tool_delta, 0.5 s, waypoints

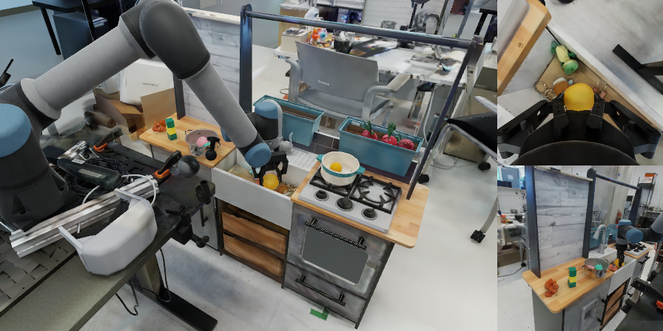R 85 794 921, 8 99 -9, -99 7 -15, 52. Camera 758, 0 62 79, 100 0 0

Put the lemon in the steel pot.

R468551355455490499460
